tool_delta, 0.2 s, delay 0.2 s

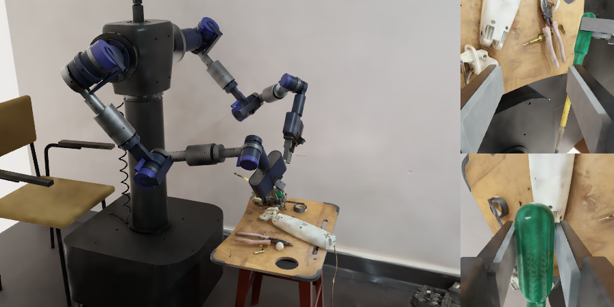R 176 754 1624, 33 82 47, -60 56 -56, 23. L 225 672 1782, -24 80 -55, -32 -60 -73, 41. Camera 937, 0 34 94, 100 0 0

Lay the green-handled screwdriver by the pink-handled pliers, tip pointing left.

R464580476480519549486 L468443433518500500499
